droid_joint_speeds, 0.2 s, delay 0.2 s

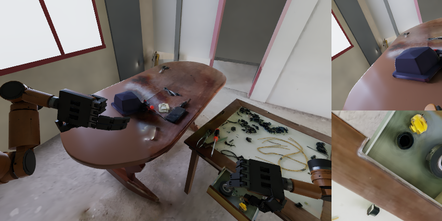R joints 110 -29 14 84 -142 -55 -5, 403 -346 48, 10 7 -99, -78 -61 -12, 40, tips -95 -76 147, -106 -126 148, -71 -131 148, -37 -90 42, -19 -109 35. L joints -111 -68 -134 95 -97 -118 -51, 630 314 305, 85 0 -53, 16 -95 27, 151, tips -94 46 167, -183 208 115, -160 232 110, -37 91 42, -19 109 35. Torso joints 500. Base. Camera 91 -2 739, 80 0 -60, 2 -100 1

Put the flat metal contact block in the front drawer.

[0.04, -0.31, -0.20, -0.52, -0.01, -0.27, -0.02, 0.74, 0.000, 0.000, 0.000, 0.000, 0.000, 0.000, 0.000, 0.000, 0.000, 0.000, 0.000, 0.000, 0.000, 0.000, 0.000, 0.00, 0.00, 0.00, 0.00, 0.00, 0.00, 0.00, 0.00, 0.000, 0.000, 0.000, 0.000, 0.000, 0.000, 0.000, 0.000, 0.000, 0.000, 0.000, 0.000, 0.000, 0.000, 0.000, 0.000, 0.000, 0.000, 0.00]
